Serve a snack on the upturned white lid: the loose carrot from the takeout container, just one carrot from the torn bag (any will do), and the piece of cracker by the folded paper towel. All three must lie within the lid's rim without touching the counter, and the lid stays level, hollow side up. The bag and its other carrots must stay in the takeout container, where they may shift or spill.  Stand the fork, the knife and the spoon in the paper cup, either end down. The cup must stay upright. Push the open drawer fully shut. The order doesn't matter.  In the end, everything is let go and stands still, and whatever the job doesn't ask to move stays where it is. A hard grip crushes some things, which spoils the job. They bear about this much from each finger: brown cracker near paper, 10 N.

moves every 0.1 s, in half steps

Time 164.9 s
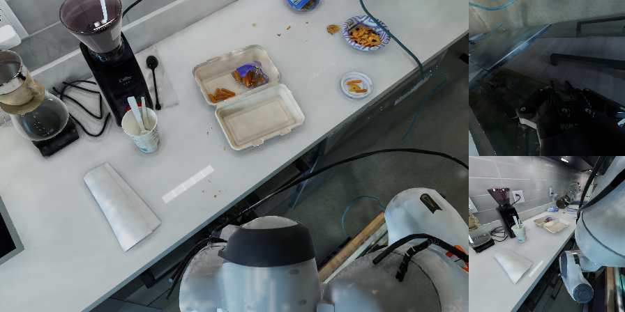C563 R507766328514567572420551468030e514612255

R558440422476500481540
R583422399471502477540
R577432415474504482538
R562446438482504486530
R545464461487506491522
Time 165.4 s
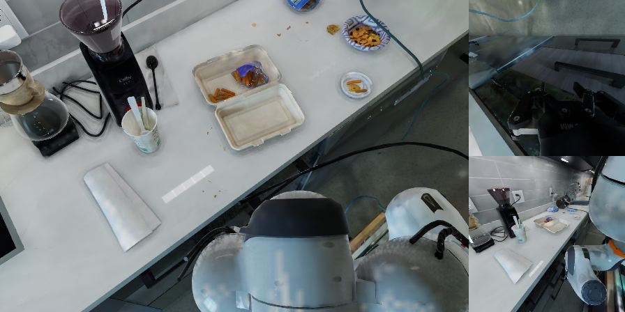C563 R513758319518573566425554461071e520599258

R538480471492506494514
R533488475494506493506
R531492477494504493500
R523492479495504495500
R513492488
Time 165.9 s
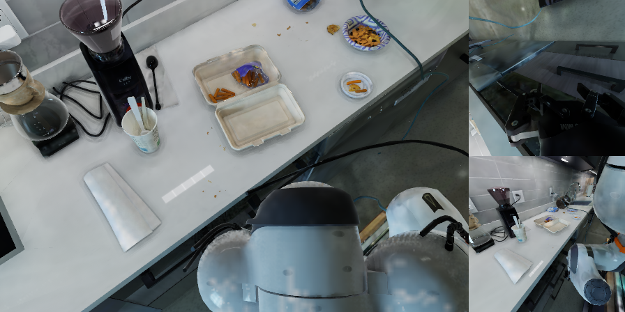C563 R517756315522574563426555461085e522596260

R505492495
R500496500
hold
hold
hold
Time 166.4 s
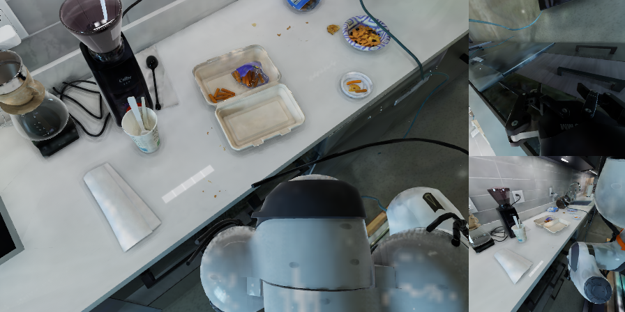C563 R517755315522575562426554461085e523594261

hold
hold
hold
hold
hold
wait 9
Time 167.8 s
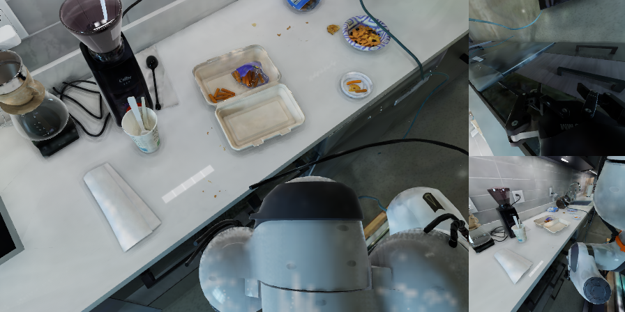C563 R517756315522575563426555461085e523595261

hold
hold
hold
hold
hold
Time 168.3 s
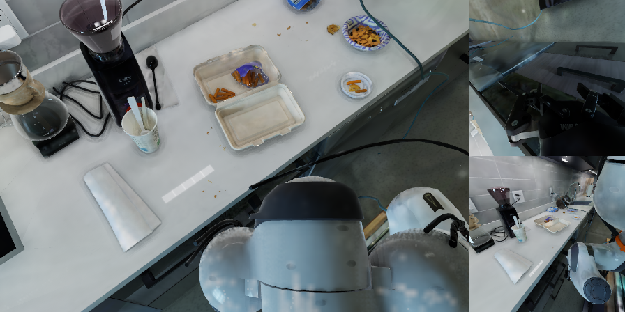C563 R517756315522575563426555461085e523595261

done
